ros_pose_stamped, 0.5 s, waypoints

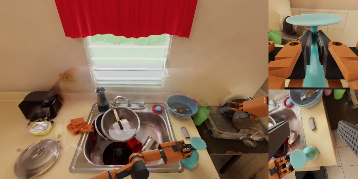R 477 -451 308, 54 20 -81, -18 -92 -35, 73. L 406 -311 145, 27 -95 -18, -96 -28 0, 9. Base. Camera 49 -1 761, 81 0 -59, 0 -100 0
right_pose: {position: {x: 0.4774, y: -0.4510, z: 0.3082}, orientation: {x: -0.942, y: 0.137, z: -0.268, w: 0.147}}
right_gripper: {position: 0.0726}
left_pose: {position: {x: 0.4056, y: -0.3111, z: 0.1445}, orientation: {x: 0.614, y: -0.460, z: 0.511, w: 0.387}}
left_gripper: {position: 0.0091}
base: {forward: 0.0000, left: 0.0000, turn_left: 0.000}

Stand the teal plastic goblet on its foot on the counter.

right_pose: {position: {x: 0.4773, y: -0.4512, z: 0.3082}, orientation: {x: -0.942, y: 0.137, z: -0.268, w: 0.147}}
left_pose: {position: {x: 0.4071, y: -0.3025, z: 0.2054}, orientation: {x: 0.610, y: -0.461, z: 0.515, w: 0.388}}
left_gripper: {position: 0.0000}
base: {forward: -0.0001, left: 0.0000, turn_left: 0.000}
